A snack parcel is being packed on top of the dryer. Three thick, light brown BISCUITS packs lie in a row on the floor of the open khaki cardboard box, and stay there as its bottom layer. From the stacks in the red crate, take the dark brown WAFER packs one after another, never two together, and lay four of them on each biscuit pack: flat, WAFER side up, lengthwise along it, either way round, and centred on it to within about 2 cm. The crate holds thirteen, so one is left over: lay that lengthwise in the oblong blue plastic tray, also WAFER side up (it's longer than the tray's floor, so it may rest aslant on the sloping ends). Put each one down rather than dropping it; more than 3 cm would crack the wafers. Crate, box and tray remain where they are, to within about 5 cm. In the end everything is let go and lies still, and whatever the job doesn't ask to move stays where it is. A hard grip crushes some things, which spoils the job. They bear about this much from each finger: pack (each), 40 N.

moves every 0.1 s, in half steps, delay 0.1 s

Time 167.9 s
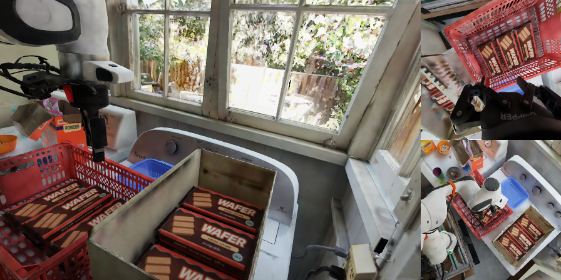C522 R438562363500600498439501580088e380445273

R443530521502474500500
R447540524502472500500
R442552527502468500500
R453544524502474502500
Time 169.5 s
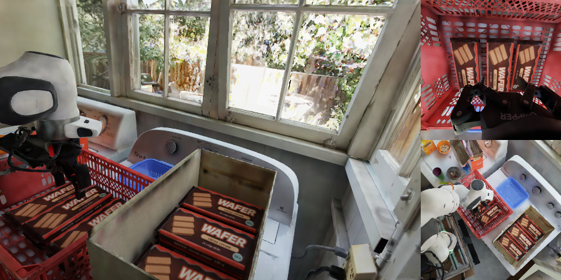C522 R416598369499600500412499548088e393446295

R506532513
R510520513
R512514514
R514512514
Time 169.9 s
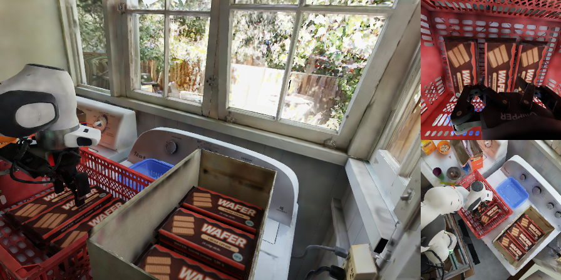C522 R415603369499600500412499547088e396448301

R514514516
R514516516
R514518514
R516512514
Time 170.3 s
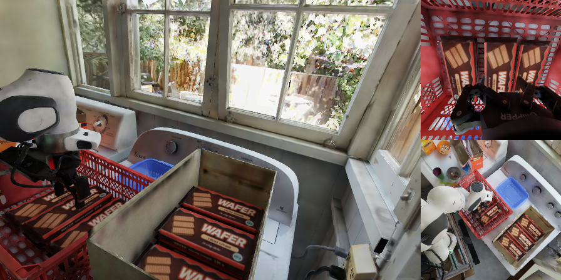C522 R415605369499600500412499547088e398449303

R516506514
R516502516
R516498516
R516496514
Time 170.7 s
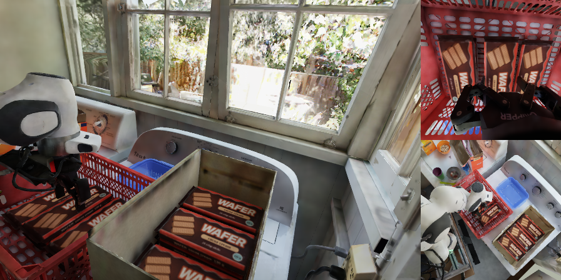C522 R415607370499600500412499547088e399450304

R513498512
R509498505
hold
hold
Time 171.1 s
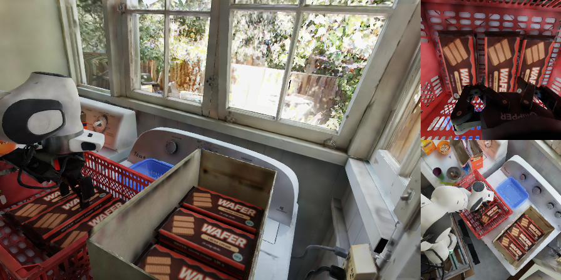C522 R417607372500600501412500548088e399450305

R499500496
R499500496
hold
hold
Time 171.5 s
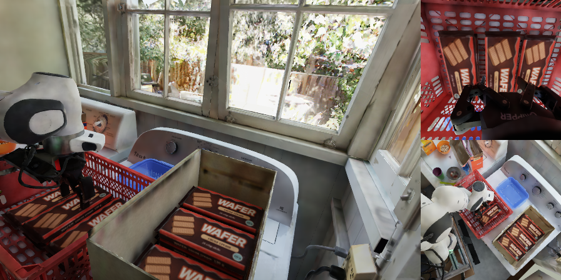C522 R417607371500600500412500548088e400450305

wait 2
R498504500500498500500
R498510502500496500500
R498518502
R500526502
R500528504
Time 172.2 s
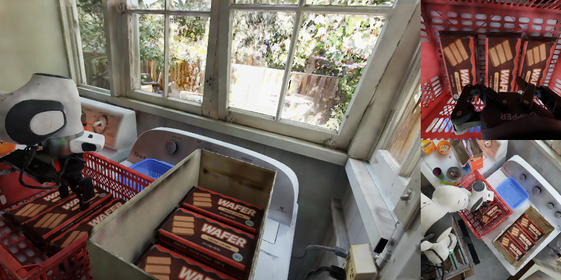C522 R417608371500600499412501547088e400450306

R499526506
R499522508
R497516508
R497510510
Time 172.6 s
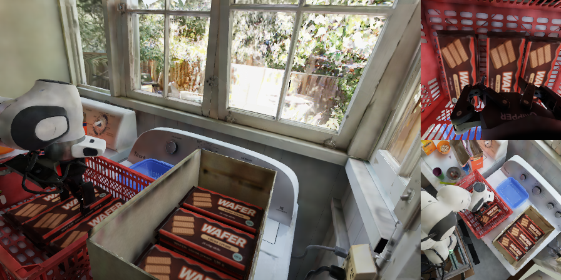C522 R417611370500600498412501547088e402452308

R495508509
R495506509
R495506509
R495506507
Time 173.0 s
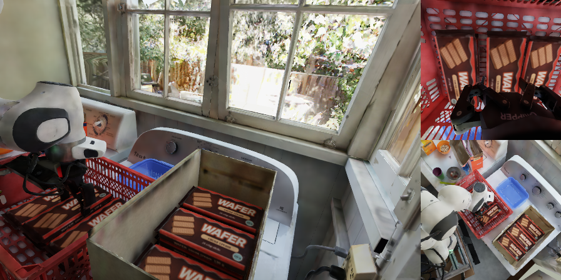C522 R417611370500600498412501547088e403452309

R495506507
R495504507504500499460
R495504507504500499460
R495484505504500500460
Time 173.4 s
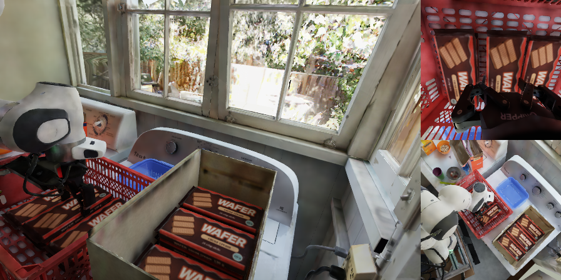C522 R417612371500600498412501547079e403452310

R496464501502500500460
R496424501502500500460
R496384500502498500460
R501346494502502500490
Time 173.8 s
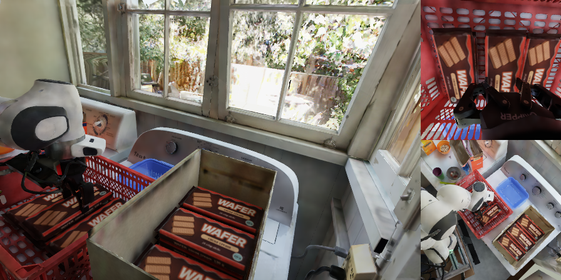C522 R416609372500600499412500548073e400451307

R505322489502506500490
R504360482
R509362475500516500490
R512366467500530500490
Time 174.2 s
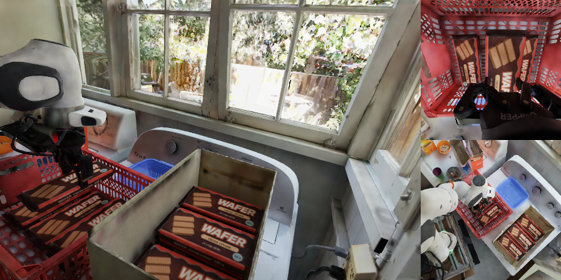C522 R418589373500600500415500552073e390445291

R527362457500542502490
R546352451500550500490
R566360440502554502490
R577370431502556502490
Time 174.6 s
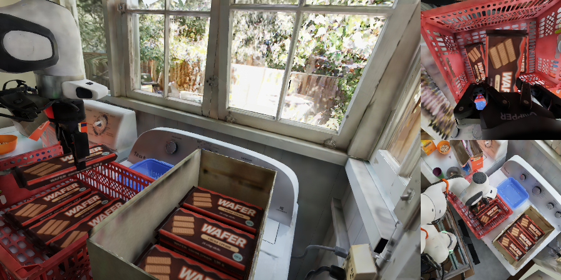C522 R423571369501600499426501568073e382444276

R577398431502552502490
R571420434502546502490
R566438440502540502490
R542458457500528502490
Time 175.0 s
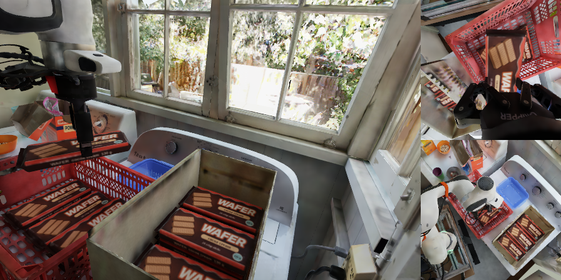C522 R436557360501600500446501584073e375446267

R546464457500526502490
R552466454498528502490
R565464446498532502490
R550468456498524502490
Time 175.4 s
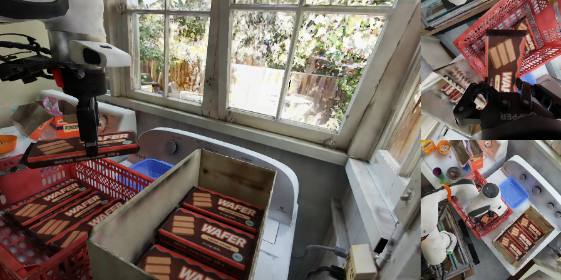C522 R444553354501600501459500591073e373446265

R554470454498526502490
R556472452498528502490
R567472446498532502490
R552478458498524502490
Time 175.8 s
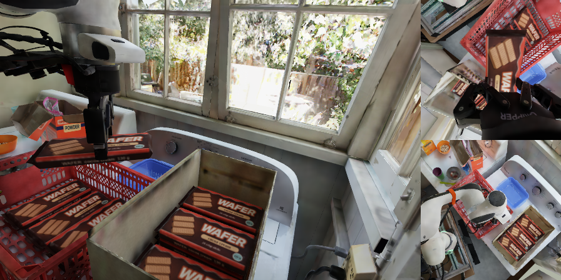C522 R453550348501600501473499596073e373446266

R556482456498524502490
R560486457498528502490
R571486450498532502490
R555488460498524504490
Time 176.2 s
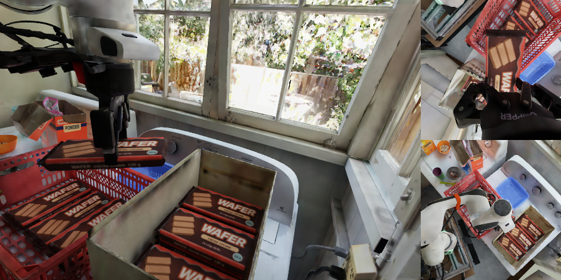C522 R462548341501600501487499599073e374446267

R559490459498524504490
R562492457498528504490
R572492452498532504490
R557492463498524504490
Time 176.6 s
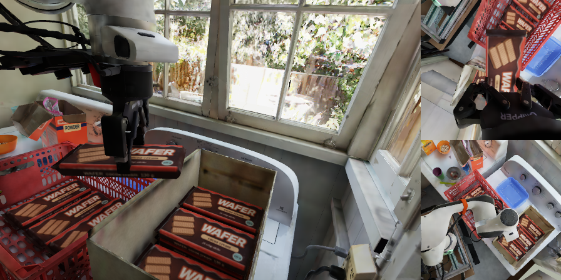C522 R472548335501600501501499600073e376445269

R561494461498524502490
R565496460498526502490
R574496453498532502490
R559496465498524502490
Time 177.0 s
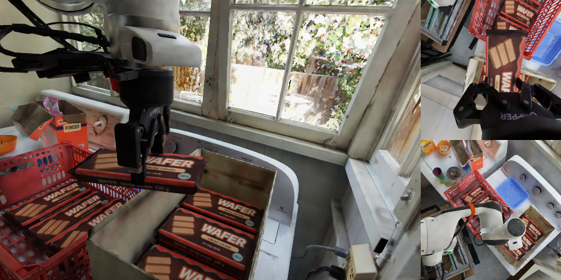C522 R481548328501600500515500599073e380445272

R565500464500524502490
R567502464500526502490
R571504462500526500490
R562504467500522500490
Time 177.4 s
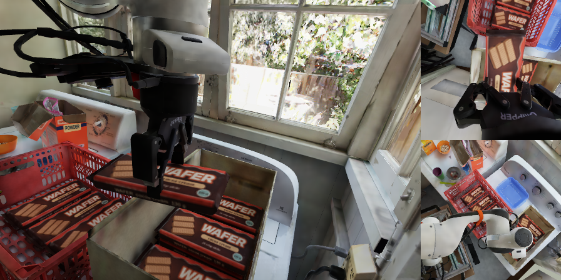C522 R490549322500600500529500596073e385444275

R556510473500516500490
R545512479500510500490
R540512485500508500490
R534512486
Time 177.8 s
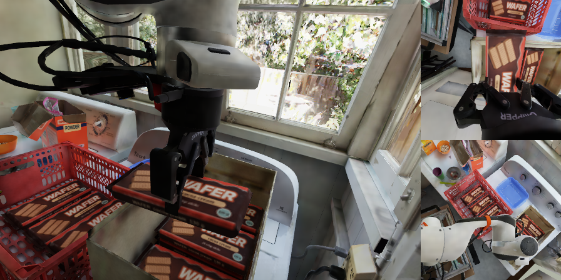C522 R497551317500600500537500593073e391444277

R529508490
R521508493
R515510496
R510512499
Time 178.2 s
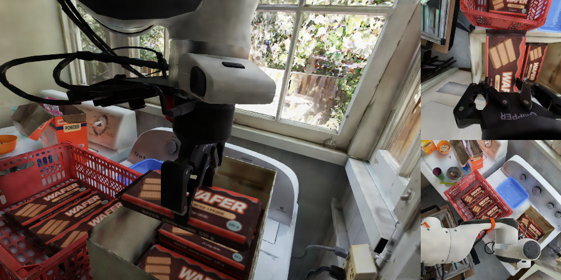C522 R500553315500600500540500592073e394444278

R508512499500500500490
R506512499
R506508499
R504502499
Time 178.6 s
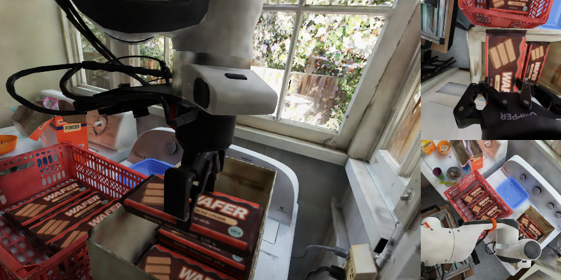C522 R501556315500600499540501592073e396445279

R504498499
R502496498
R502494498
R502494498
R502496500
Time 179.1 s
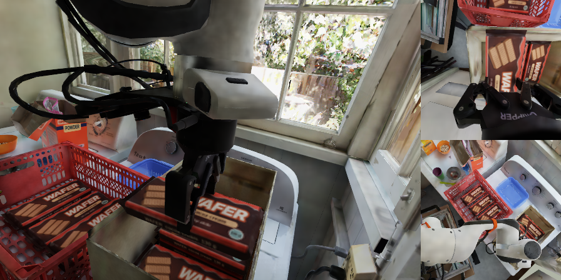C522 R501556315500600499540501592073e396445279

R502496502
R500496504
R500496504
R498498504
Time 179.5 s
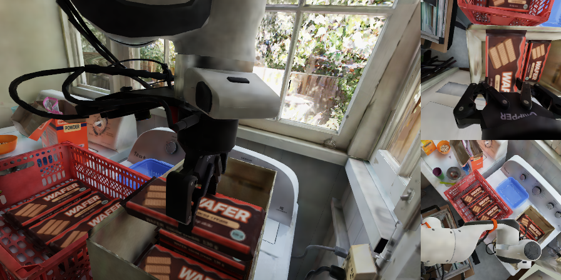C522 R502556315500600499540501592073e396445279

hold
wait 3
R498514502
R500530502
R501560504
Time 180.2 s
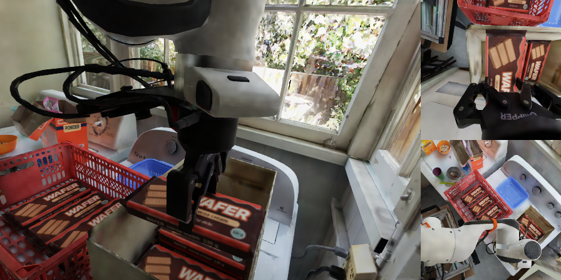C522 R502556315500600499540501592073e397445280

R505588505
R505590505
R502598500
R500600496
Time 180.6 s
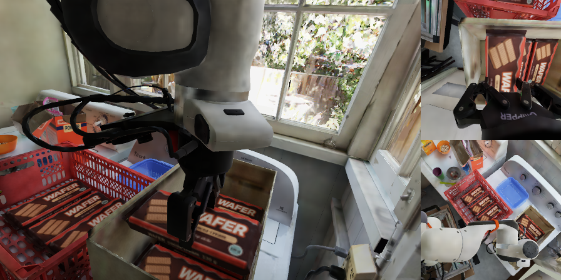C522 R502565315500600499540501592073e401445282

R499602494
R493604489
R490606485
R490592487
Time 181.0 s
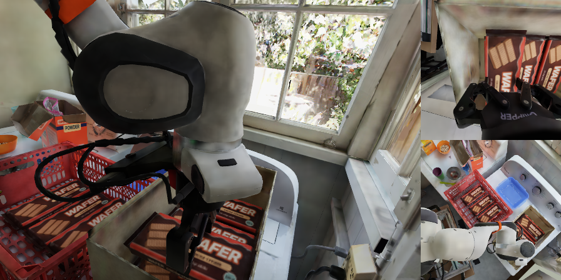C522 R502579315500600499540501592073e408447285

R489578489
R493554491
R495536493
R495522495
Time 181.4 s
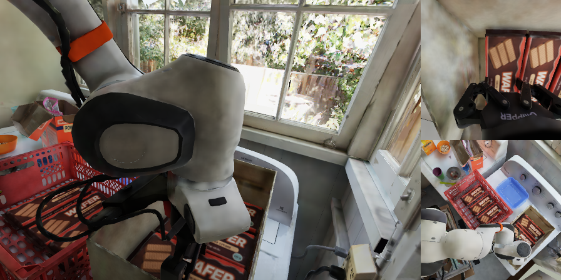C522 R501590313500600499540501592073e414449288

R495514495
R495514495
R495514495
R495516495
R495516495
R495514495502500500515
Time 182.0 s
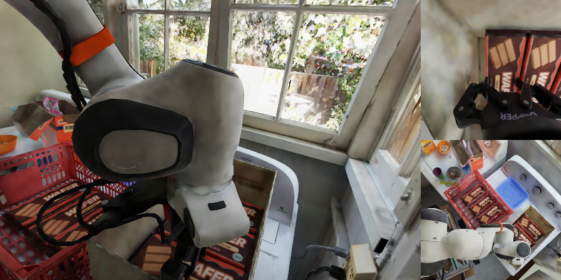C522 R501590313500600499540501592073e415449288

R495514495502500500515
R494492497500500500515
R496468500500500500508
R497422510500496500500
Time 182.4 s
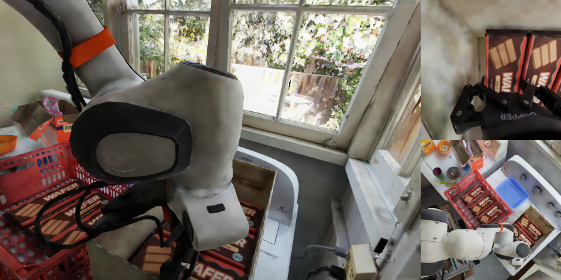C522 R501591313500600500540500592088e414449288

R496380520500492500500
R478350528498476502500
R460338531498462502500
R433352538496450501500
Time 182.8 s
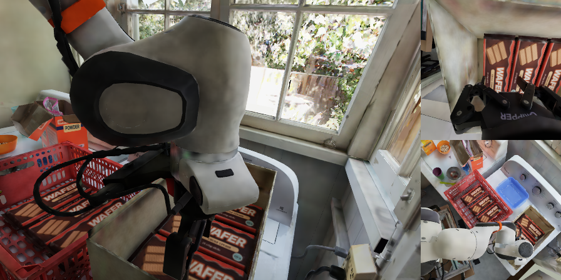C522 R501577317500600501535499594088e407447285

R414372546496446501500
R405406549496448501500
R404434547496452500500
R407456539494458499500
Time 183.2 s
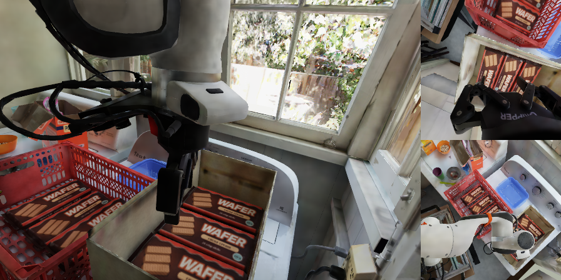C522 R492559325500600502510498599088e393444279

R407472537494460499500
R409478537494460499500
R411482537494462499500
R411488539494462499500
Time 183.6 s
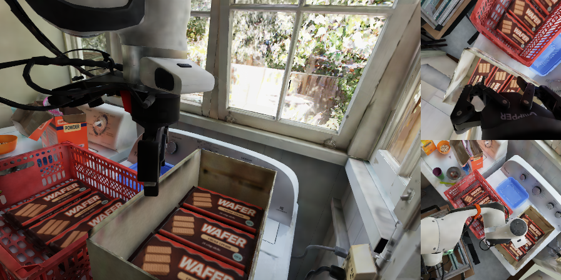C522 R480555334500600502490498599088e385444275

R409492539496460500500
R411496539496462500500
R411506539496462500500
R410514541498462500500
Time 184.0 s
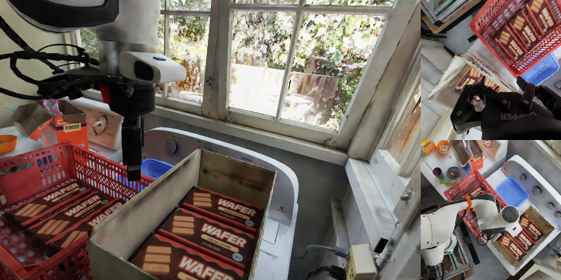C522 R468555341500600501471499596088e380445272

R414518542498462500500
R420532541500462500500
R426542541500462500500
R433550540500464500500
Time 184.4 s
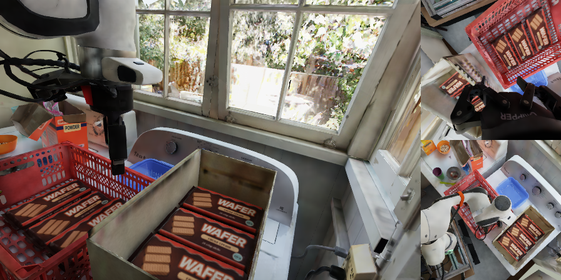C522 R457559348500600499452500588088e379445271

R441562537500464500500
R447574536502462500500
R454580533500462500500
R460588527500462502500
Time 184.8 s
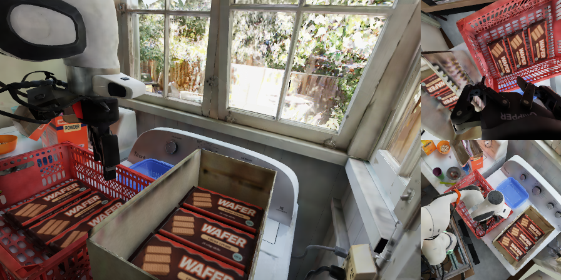C522 R448567353500600500437500577088e381445273

R467592524500462502500
R473592521500462502500
R478596517500464500500
R482598516500464500500
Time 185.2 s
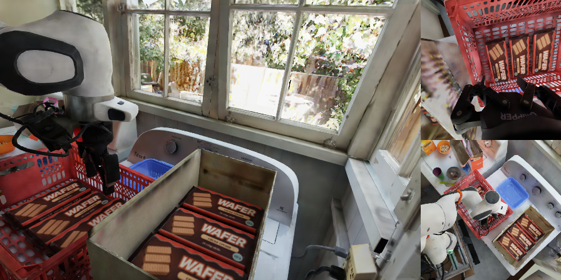C522 R443580356500600500423500564088e387444280

R486596514498466500500
R489572511498474500500
R495564509498482500500
R497554508498488500500
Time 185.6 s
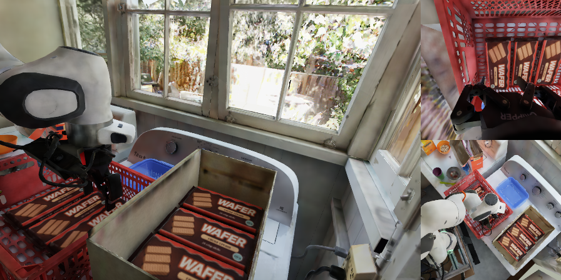C522 R441593357499600501415499553088e395445289

R499548508498490498500
R499542506498492498500
R499536508498492498500
R499524506498494500500
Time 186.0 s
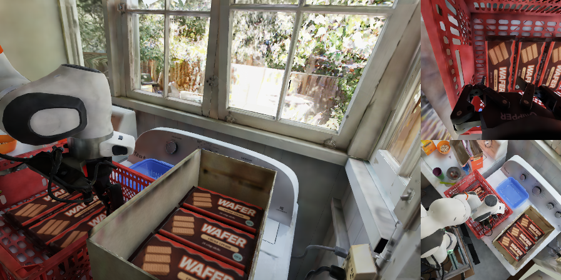C522 R441600357499600500413499550088e400447295

R501520506
R503518508
R505518511
R505520509
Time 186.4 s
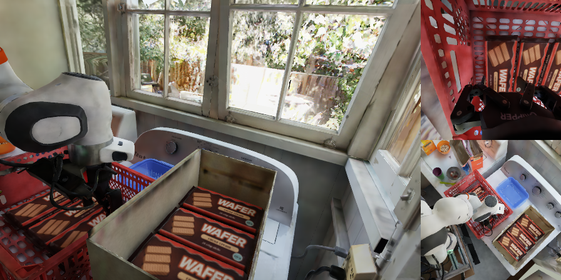C522 R440604357499600500413499549088e402448298

R503522508
R505516509
R505510507
R505506509
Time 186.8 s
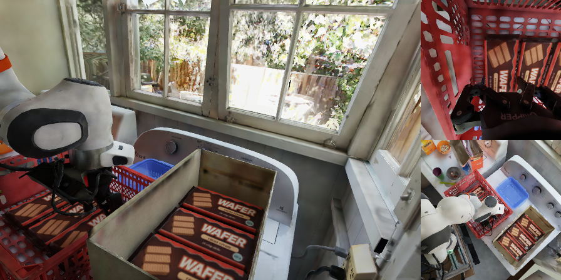C522 R440606357499600500413499549088e404449300

R505502507
R505500507
R505500507
R505500505
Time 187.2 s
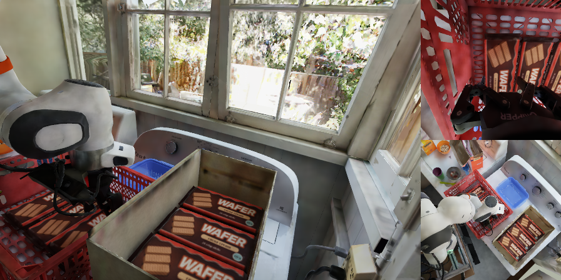C522 R441606358499600500412499548088e404449301

R504502502
hold
hold
hold
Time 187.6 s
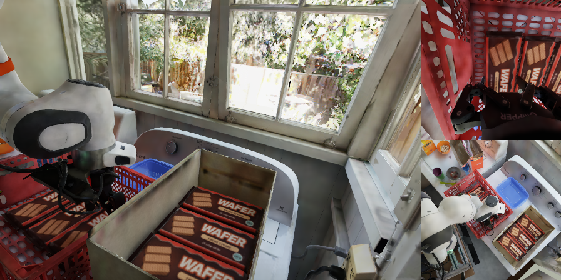C522 R441607358500600500412500547088e405450301

R496498501
hold
hold
hold
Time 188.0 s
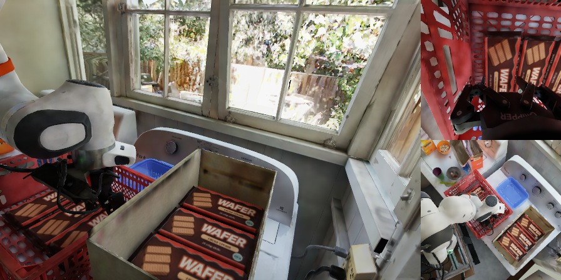C522 R441607359500600500412500547088e405450302

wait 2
R500504498500498500500
R500510500
R500518500
R502526500
R502528502
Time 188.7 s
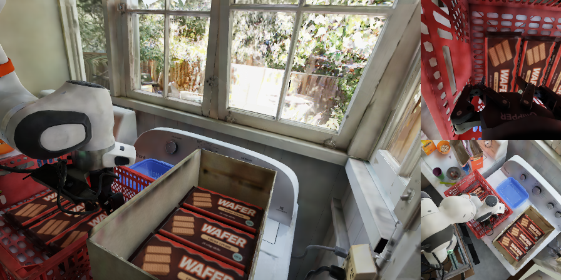C522 R441607358499600499412500547088e405450302

R501528504
R501524504
R501518504
R501512504
